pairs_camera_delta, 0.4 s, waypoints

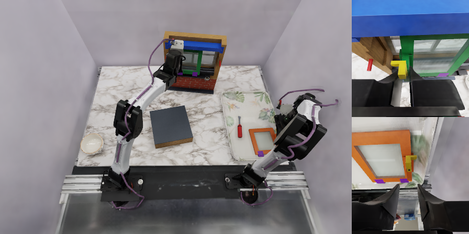R 547 98 943, 2 49 87, 100 -4 0, 37. L 6 -293 988, 15 -67 72, 99 13 -9, 12. Camera 949, 0 -50 -87

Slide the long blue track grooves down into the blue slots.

R: position x=+0 y=+0 z=+0 grip=-1 | L: position x=+1 y=-5 z=-6 rotation rx=+0.2 ry=+0.3 rz=-0.1 grip=-12
